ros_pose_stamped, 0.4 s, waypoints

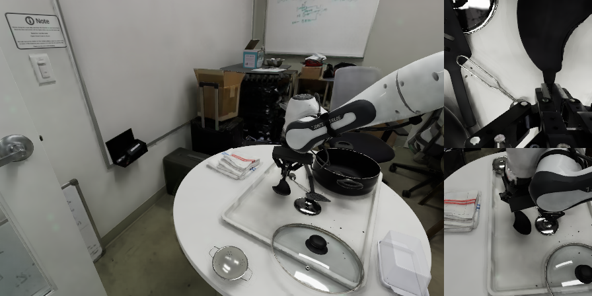R 779 -137 65, 10 -10 -99, 92 38 5, 10. Camera 434 606 598, 61 -64 -47, -72 -69 -1
pose: {position: {x: 0.7794, y: -0.1365, z: 0.0651}, orientation: {x: 0.557, y: 0.828, z: -0.013, w: 0.068}}
gripper: {position: 0.0096}

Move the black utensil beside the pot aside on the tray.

pose: {position: {x: 0.7822, y: -0.0234, z: 0.0751}, orientation: {x: 0.526, y: 0.849, z: -0.011, w: 0.060}}
gripper: {position: 0.0003}
